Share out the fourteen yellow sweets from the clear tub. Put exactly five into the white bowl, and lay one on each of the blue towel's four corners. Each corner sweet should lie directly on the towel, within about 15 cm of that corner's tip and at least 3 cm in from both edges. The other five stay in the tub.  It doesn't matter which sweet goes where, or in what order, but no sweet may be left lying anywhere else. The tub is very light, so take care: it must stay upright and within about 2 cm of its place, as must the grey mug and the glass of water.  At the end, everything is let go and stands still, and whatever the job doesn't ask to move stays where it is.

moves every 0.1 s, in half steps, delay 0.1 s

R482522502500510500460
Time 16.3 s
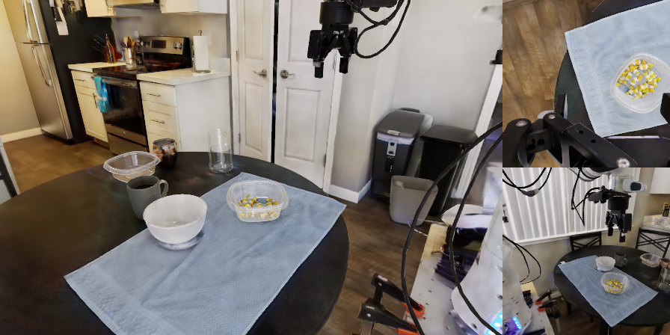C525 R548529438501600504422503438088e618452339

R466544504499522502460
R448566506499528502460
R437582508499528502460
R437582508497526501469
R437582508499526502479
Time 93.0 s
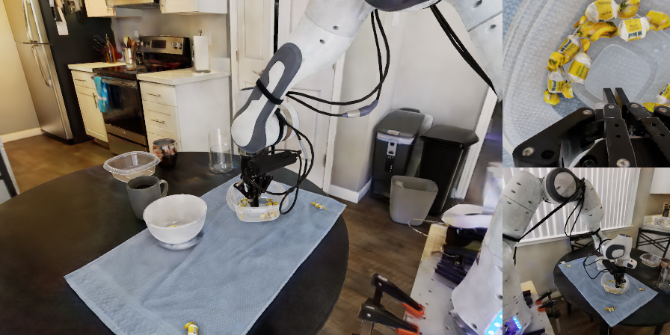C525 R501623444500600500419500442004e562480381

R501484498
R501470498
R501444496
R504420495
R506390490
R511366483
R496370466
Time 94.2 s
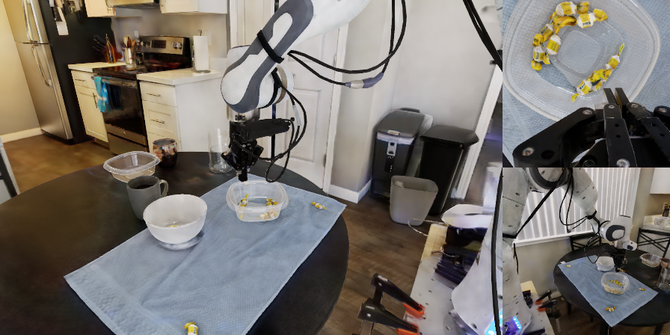C525 R492598439496600500420497441004e570470372

R505484482499502491497
R502482484501502492497
R503482486501502492497
R507484488500502494497
R510484491500502494497
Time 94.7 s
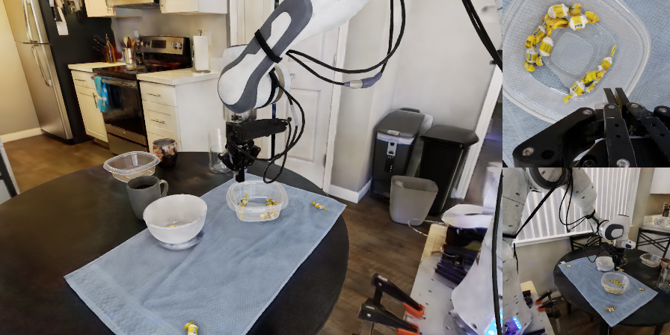C525 R491598437497600500420498441004e569469372

R512484492500502494497
R512484492500502494497
R512484492500502494497
R511486494500502494497
R508488495
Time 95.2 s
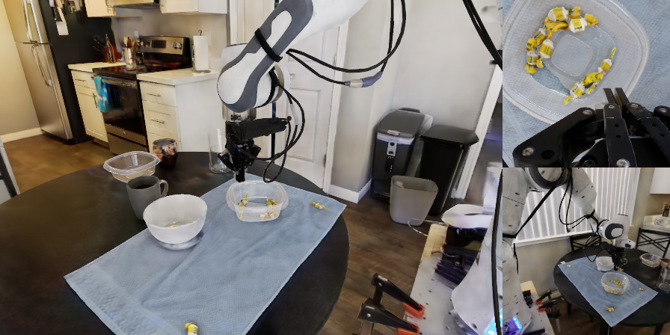C525 R491597437498600500419499441004e569469371

R505494498
R504498501
R503502503
R503504503
R501504503
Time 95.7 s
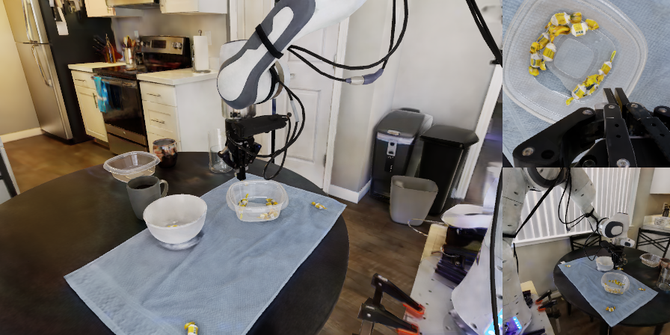C525 R492595436500600500419500442004e570468370

R500504500
R500504500
R500504500
R500504500
R500504500
R500504500
R477504481500504500497
R456504459500508500497
R457504462500508500497
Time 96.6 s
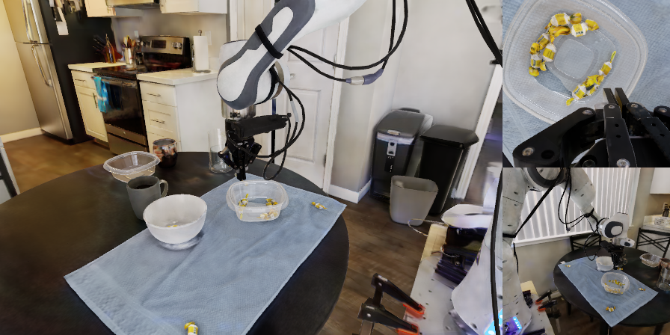C525 R491596435500600500418500442004e570468370

R444502455500508500497
R438502455500510500497
R428500449500510500497
R422502442500510500497
R419502439498510499497
